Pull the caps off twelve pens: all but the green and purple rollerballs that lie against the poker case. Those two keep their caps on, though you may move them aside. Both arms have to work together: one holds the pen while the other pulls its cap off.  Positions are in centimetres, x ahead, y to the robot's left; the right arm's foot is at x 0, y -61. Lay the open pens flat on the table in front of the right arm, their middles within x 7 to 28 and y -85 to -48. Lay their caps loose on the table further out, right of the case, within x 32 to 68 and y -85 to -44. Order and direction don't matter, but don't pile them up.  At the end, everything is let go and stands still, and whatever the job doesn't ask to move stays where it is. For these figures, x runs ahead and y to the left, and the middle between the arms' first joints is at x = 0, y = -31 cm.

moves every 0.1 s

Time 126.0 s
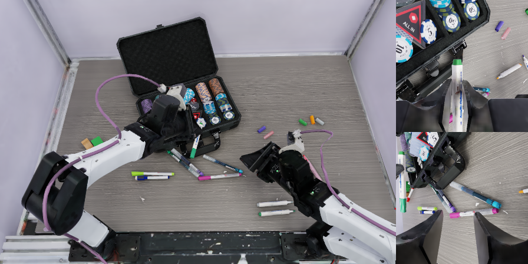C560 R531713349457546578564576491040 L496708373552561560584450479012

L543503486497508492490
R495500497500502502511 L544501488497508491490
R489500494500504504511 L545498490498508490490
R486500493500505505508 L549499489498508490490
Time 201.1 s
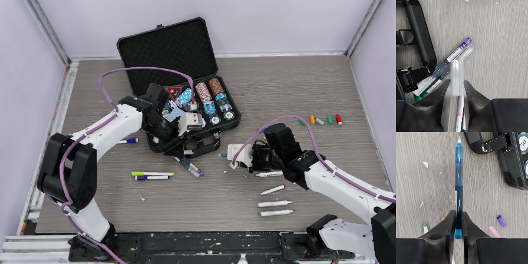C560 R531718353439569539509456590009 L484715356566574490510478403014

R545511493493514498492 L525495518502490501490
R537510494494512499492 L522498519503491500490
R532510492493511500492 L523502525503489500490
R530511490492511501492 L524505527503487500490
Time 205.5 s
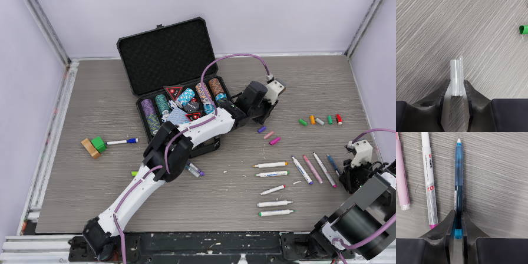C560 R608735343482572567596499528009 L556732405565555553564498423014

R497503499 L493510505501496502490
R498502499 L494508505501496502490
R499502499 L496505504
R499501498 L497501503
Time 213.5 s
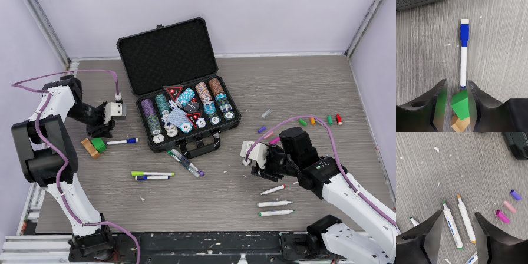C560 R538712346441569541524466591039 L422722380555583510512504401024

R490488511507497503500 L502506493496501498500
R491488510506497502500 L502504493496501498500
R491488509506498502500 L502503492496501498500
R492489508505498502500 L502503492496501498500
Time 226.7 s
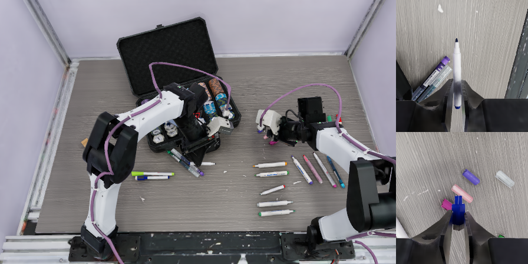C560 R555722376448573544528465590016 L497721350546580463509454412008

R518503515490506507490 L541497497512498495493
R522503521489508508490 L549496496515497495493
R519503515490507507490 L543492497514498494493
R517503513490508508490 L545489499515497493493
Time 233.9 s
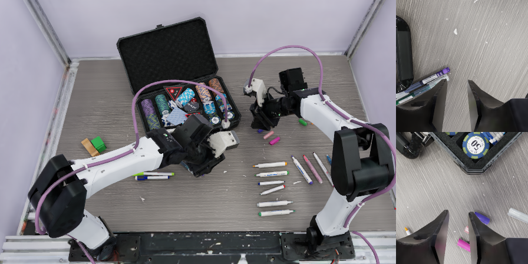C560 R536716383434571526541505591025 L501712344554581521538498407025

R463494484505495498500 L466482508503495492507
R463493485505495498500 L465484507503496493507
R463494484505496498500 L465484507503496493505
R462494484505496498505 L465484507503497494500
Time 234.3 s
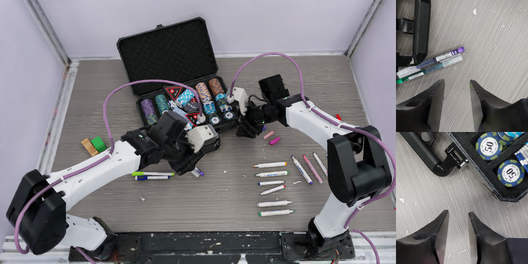C560 R524716375433571520533504594026 L488710347555579527547497412031

R462494484505496499505 L464486505503498495500
R462493485505496499500 L462488503503498495500
R462494485505496500500 L460491501502498496507
R461495485505496499500 L460491500501498497507
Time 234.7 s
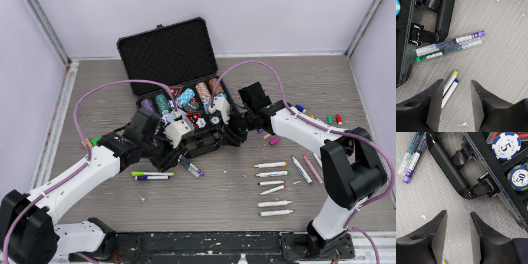C560 R512716369431571515525504597029 L476709349555577533554497416032

R461496485505496499500 L461491500501499497505
R461497485505496499500 L462492499501499497500
R460498487504496500500 L461494497501500497500
R458498489504496500500 L462494497501500497500
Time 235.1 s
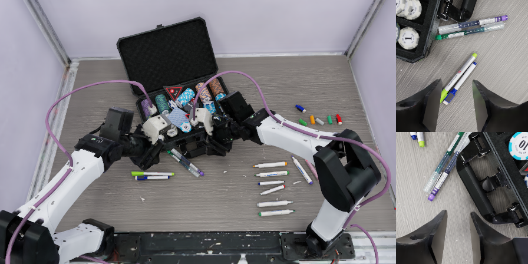C560 R499717359430571508516504599029 L460708352553575539562497422037

R456497491504496500500 L463493497501500497505
R454493492506496501500 L464493497501500497505
R454492491506496501500 L465493496502501496500
R455493491506496501500 L466493496502501496500
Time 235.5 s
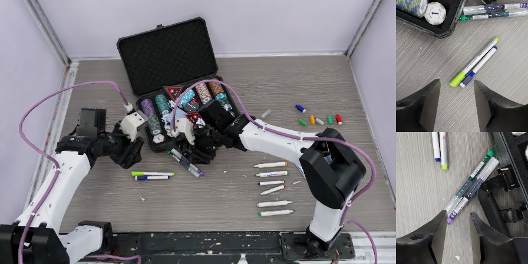C560 R486718352430572502507504600029 L446708354550575544569497428041

R457494492505497501500 L471492496502502496500
R461495494505498502500 L477492496502503496500
R473495500505500502500 L489491497502505497500
R477497502505500502500 L491490499503505497500
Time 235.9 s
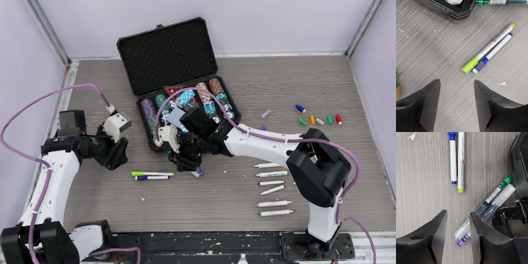C560 R477719347430572498501505600029 L437709353549575545572495430041

R479497504505501502500 L492488501504504497500
R478498504506500502500 L489486503504503496500
R478498503506500502500 L490485504504503497500
R482496505506500502500 L495485504504504497500
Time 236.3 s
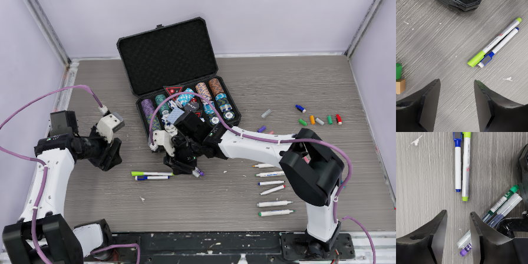C560 R474721345431572496499505600029 L432709353549574546573495432041

R485497508506502502500 L498484503504504497500
R488498509506502503500 L498485503504503497500
R489500509505502502500 L497485503504503497500
R490503508505502502500 L496485504504502497500
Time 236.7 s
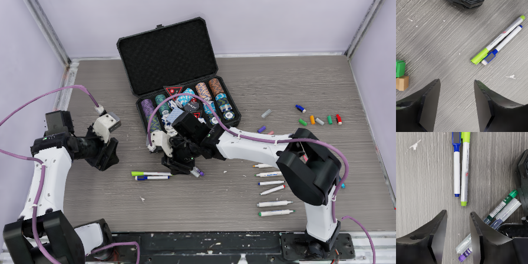C560 R472722346430571497499503600029 L430709353548574546573495432041

R492504507504502501500 L498485504504503497500
R493502506504502501500 L500484504504503497500
R494500506504502501500 L503485504504504497500
R495499505504502501500 L504485503504504497500
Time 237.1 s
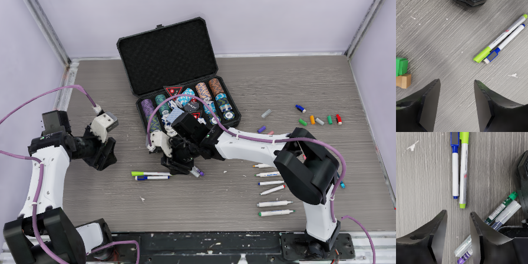C560 R471723346430571497499503600029 L429709353548574546573495432041

R495500505504502501500 L504485503504503497500
R495500504504502501500 L504485503504503497500
R496501504503502500500 L503487503504503498500
R498502502 L503492501503502498500
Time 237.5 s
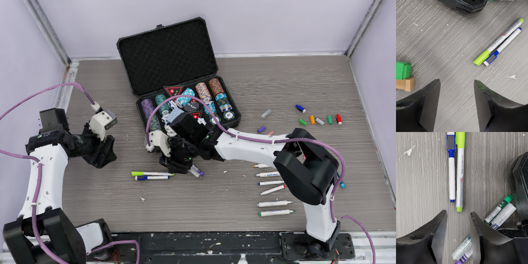C560 R470722347429570500500500600029 L429706354551572548572495430041

R500502501 L502496499
L501498499
hold
hold
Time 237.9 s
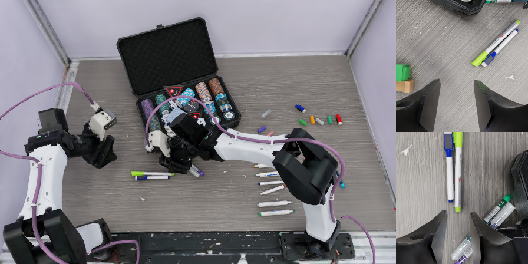C560 R470723348429571501501500600029 L430705354552571548571495430041

hold
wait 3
R500510499
R500518498
R500519498500501500500
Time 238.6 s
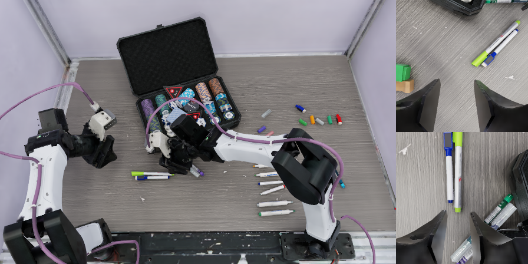C560 R470725347429571501501500600029 L430705354552571548571495430041

R500521498
R498516500
R497513502
R497512502
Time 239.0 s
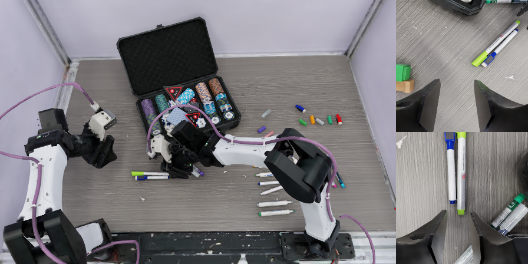C560 R471731347430571501502500600029 L430705354552571548571495430041

R498511502
R498510502
R499508502
R499509502
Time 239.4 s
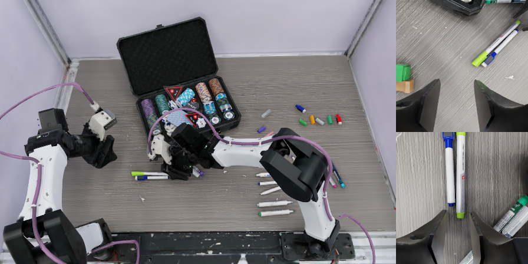C560 R470733347429571501502500600029 L430705354552571548571495430041

R500509502
R500508501
R501505501
R500503501
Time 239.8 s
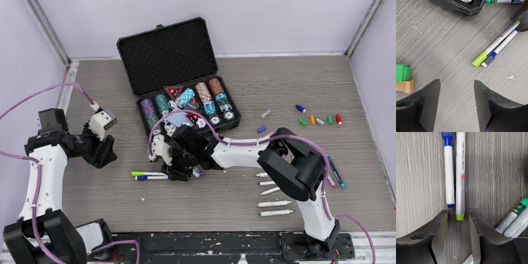C560 R470735347429571501502500600029 L430705354552571548571495430041

hold
R500502501
R501502501
R501502501
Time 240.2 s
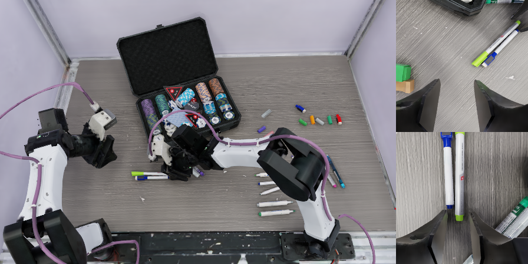C560 R470735347429570502502500600029 L430705354552571548571495430041

R501502500
hold
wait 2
R501502500
R501501500
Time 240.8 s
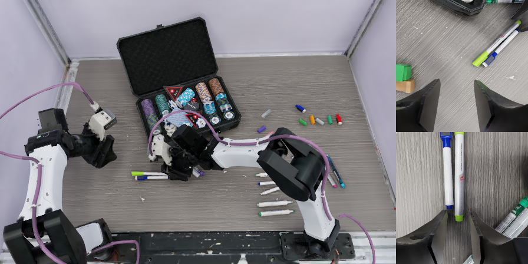C560 R470735347429570502502499600030 L430705354552571548571496430042

R501501500500500500470
R501501500500500499470
R501501500500500499481
R502501499499500499491
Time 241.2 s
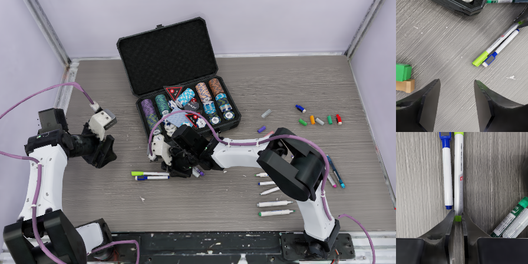C560 R470735347429570502502499600009 L430705354552571548571496430042

R502501499499500499491
R502501499499500499491
R502487499
R502473499
R505459499500500499491 L508501500499503500500
R507445500501500500491 L515502500499506499500
R507436502503500502491 L520503500498508499500
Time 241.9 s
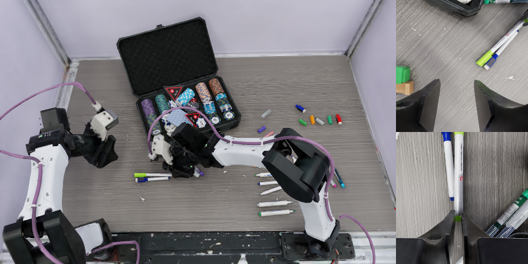C560 R473731345433574500503502600009 L432705354553571547569496428042

R515437507509499505491 L529504500498511498506
R525445511513499505491 L535505501497512498506
R536456511516498504491 L539505501496514497505
R545471511517499503491 L540505502496514497500
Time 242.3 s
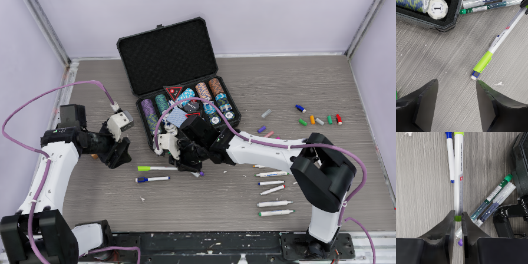C560 R478720346431572504502496600009 L441706354559571538559494420047

R547480512517498502491 L540504503496514498500
R546484513519498503491 L541501505498514498500
R527481514517497505491 L529497506500510498500
R525479516518497506491 L528497507500509498505
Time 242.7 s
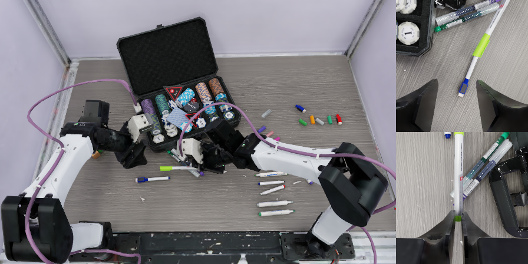C560 R495720346433574512501485599009 L454709353566572524544489411048

R525478517519497506491 L531498507499511498505
R535481516520497506491 L540498507498514497500
R526480515517497505491 L532498505498511498500
R525479516519497506491 L533498504498511497500
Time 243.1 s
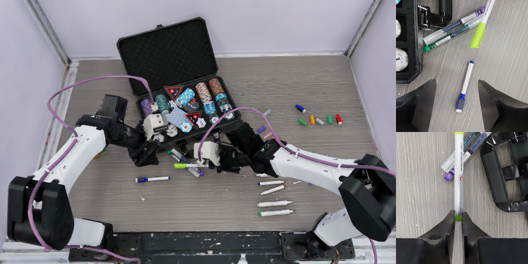C560 R507719348433572520501474597009 L464710353568572513533486407052

R525480515519496506491 L537497504498513497500
R531484512519496505491 L541497505498514497500
R530482513518496505491 L547499503497517496500
R523480513518495506491 L547499501497517496500
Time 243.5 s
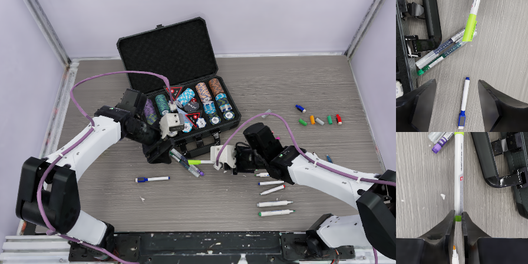C560 R517720350434570528501464593009 L473711354569572503521484404052

R513482509514494505491 L538497501497514496500
R504484506511494505491 L536499498497513496500
R495483505508494505491 L531501496497511496500
R494485504507495505491 L531502496497511497500
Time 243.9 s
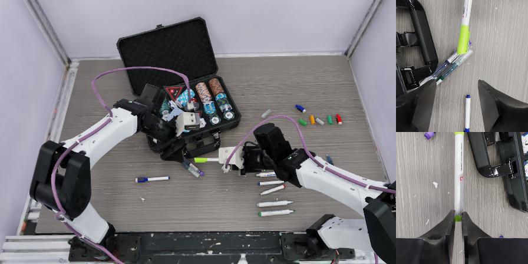C560 R522719352433567531500458591009 L484712355569572493509482402052

R493485503506496505491 L528504495497509497500
R493485503506496505491 L523504496498507496500
R493485504505496505491 L518504496499504496500
R495487504505497505491 L516503497499503496500
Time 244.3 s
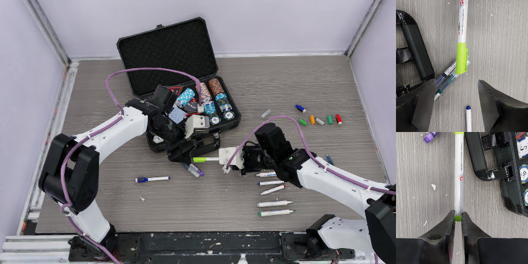C560 R521717352431565531498455589009 L490714355569572489504482402052

R496491502503498504491 L515503497499503496500
R498495502502499502491 L513506495497502497500
L512508495497502497500
L512508494496501498500
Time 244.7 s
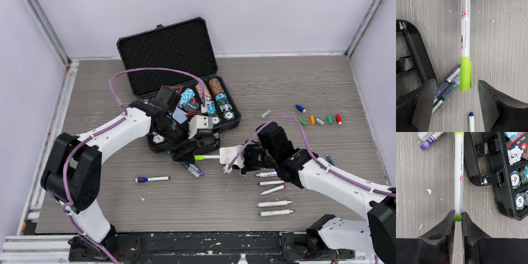C560 R520715352428562532498452588009 L492715355570571490503483401052

R501502500 L510509493496501498500
R501502500 L508508492496501499500
R501502500 L505507492496501499500
R501502500 L504506493496501499500
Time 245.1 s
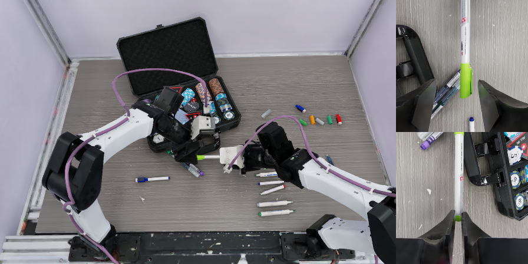C560 R520715352428562532498452588009 L494715355570571490503483401052

R501502500 L503506493496501499500
L503506493496501499500
R501502500 L502506492496502499500
L502505493496502499500
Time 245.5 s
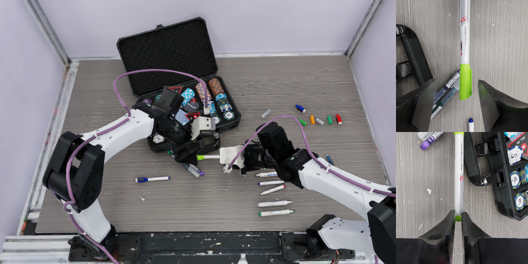C560 R520715352428562532498452588009 L494717354570571489503482402052

L502503494497501499500
L502500496
L501499497
L501498500
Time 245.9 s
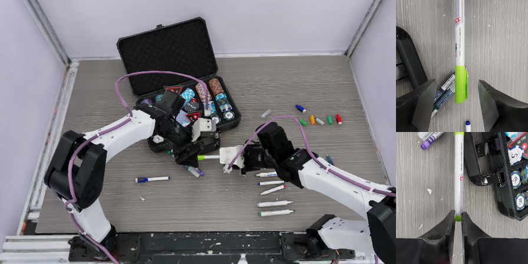C560 R520715352428562532498453588009 L495717353570570487501480402052

L500498501
hold
hold
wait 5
L500498499500500500474
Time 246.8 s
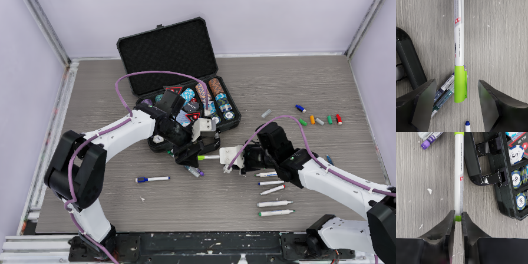C560 R520715352429562532498453588009 L495717353570570486501479402048

L500498497500500500474
L500498497500500500460
L500498498500500500473
L500498498501500500482
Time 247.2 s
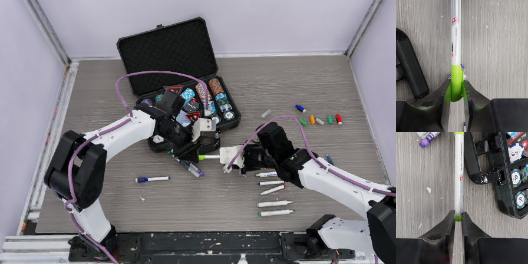C560 R521715353429563532498453588009 L495717353571569486501479402014

L499499499501500500487
L499499499501500500487
L499499499501500500487
R503502499499501499491 L496501499501500502490
R506505500499503498491 L493503499500499504490
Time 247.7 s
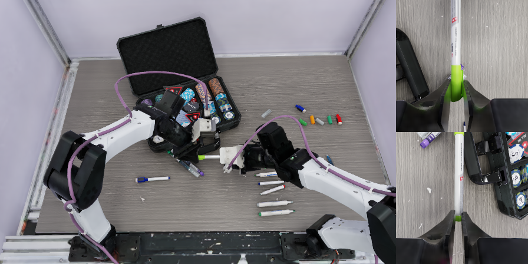C560 R520715352429563532498453588009 L495717352571569486501479402014

R510507501498504496491 L488505499499498505490
R513510501498505495491 L483507499499497507490
R516512501498506494491 L474509498498497508490
R519514501497507492491 L467511497498497510490
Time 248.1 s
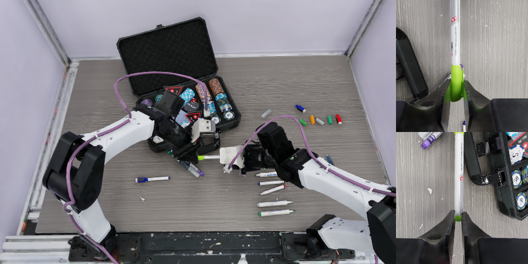C560 R520715352429562532498453588009 L494717352571569486502479402013

R522515502497508491491 L459512497497496511490
R525517502497509490491 L452514497497496512490
R521515502498508491491 L458511496497498509490
R515512500499506493491 L466508496499501507490
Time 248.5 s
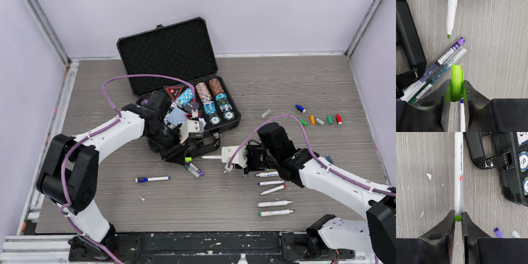C560 R526718353436568535501455589009 L483719352566574488509476403013

R525508499498506496491 L490506503501498505490
R537507497498507498491 L511504510503495503490
R533504497498506499491 L516503510503495502490
R530500493498506501491 L526502516504492501490
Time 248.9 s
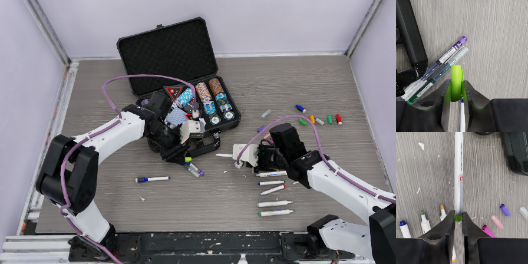C560 R536720354442571540509457590009 L485720352565575490511478403013

R526499491497506502491 L531502522505489501490
R533502488495509503491 L539502527506486500490
R528502490495508502491 L534503526505488500490
R524502488495508503491 L535501531506487500490
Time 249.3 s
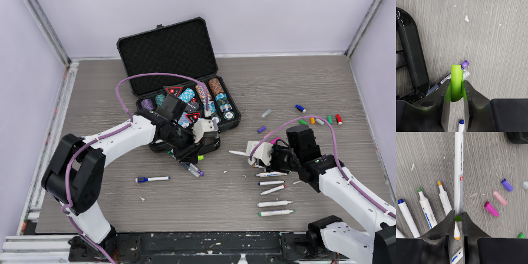C560 R547720353447571545521459589009 L495720354566575497518480404013

R522504487494508503491 L537499535507485500490
R527505486493511504491 L544498538508484500490
R520503489495509504491 L535499531507488499490
R523503488494511505491 L532499530507488499490
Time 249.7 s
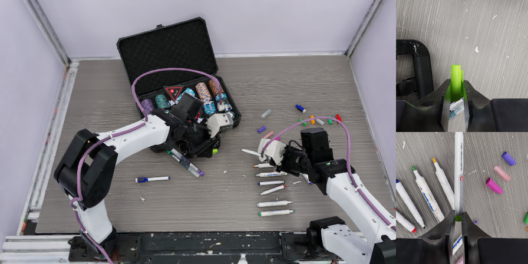C560 R555720352451572549532462587009 L505720359566575505527483405013

R528504486493514506491 L529499530507487500490
R525504486493513506491 L526498529507488500490
R529505486493515507491 L532498529507489499490
R528506484492515508491 L534499529507488499490
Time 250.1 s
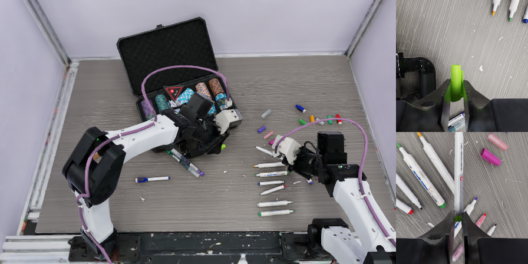C560 R566721350458573554548467582009 L512720363565575513535486407013

R521506486493511508491 L527499528507490500490
R524505486494512508491 L530499529507489500490
R524504486495512509491 L532498529508488500490
R532503486496515509491 L539497533509486499490
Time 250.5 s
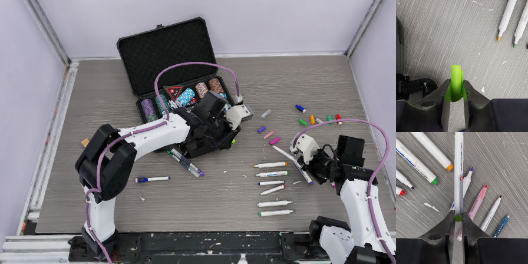C560 R576722347463574557562474574009 L519720367564575519541489409013

R536503487496517509491 L542498532509486499490
R533502488497516510491 L541500532509485500490
R533500490498516511491 L540501534509485500490
R534497493500516510491 L537506533508485500490
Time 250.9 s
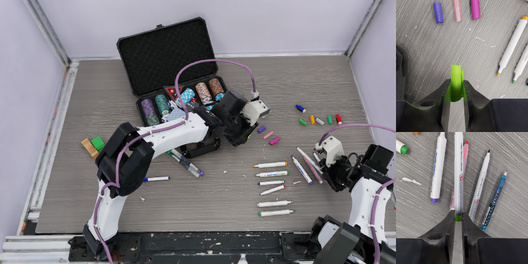C560 R592725341474575561583486554009 L533720373561573530550494413013

R536493496502516509491 L534512531508486500490
R537491498503515508491 L526519527507487500490
R538492498504516509491 L520523524506489500490
R537495499504515508491 L514523521506491500490
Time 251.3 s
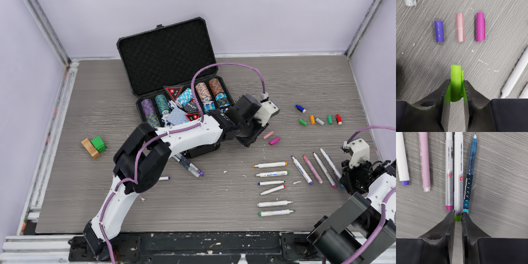C560 R606726338482575563594495533009 L540726376557574536556496417013

R533498500505514507491 L512519520506493499490
R523498504505509504491 L510511519506495498490
R517501507506505502491 L510508517506496497490
R512503509507502500491 L509506516506496497490
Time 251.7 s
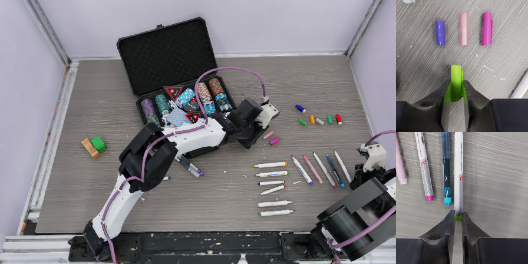C560 R613729336486575565598500522009 L541730377556573538558497419013

R510506509506502501491 L508508515506496498490
R508507507506502501491 L506511513505496499490
R503506506505501501491 L504512512504497500490
R499506505504501502491 L503513510504497500490
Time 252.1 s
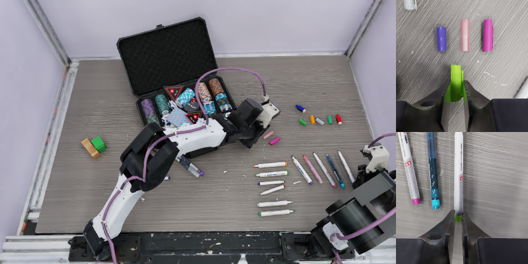C560 R616732337488574566598499520009 L542731378557572539558498419013

R497506505504500502491 L503512510504497500490
R496507505504500502491 L502513510504497500490
R495508505504500503491 L501515509503497501490
R495508505504500503491 L500518508503497501490
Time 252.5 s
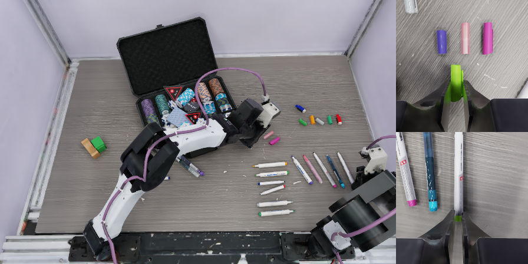C560 R616735337488574567598498519009 L543731379558571540558498419013

R496504505504500503491 L500517508503497501490
R496501505504499502491 L500515508503497501490
R495500503503500502491 L501512509503497501490
R495500503503500503491 L501511509503497501490
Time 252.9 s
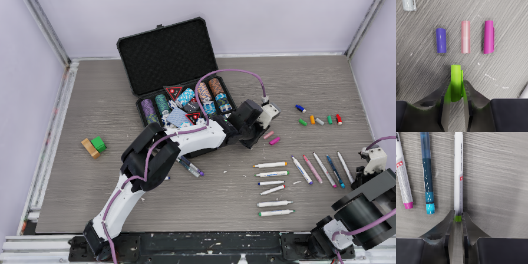C560 R616735337488573568598498519009 L543732378558571540558498419013

R494500502502500503491 L501511509503497501490
R494499502502500503491 L500510507502497501490
R494499502502500503491 L501504506
R495499502502500502491 L501499504
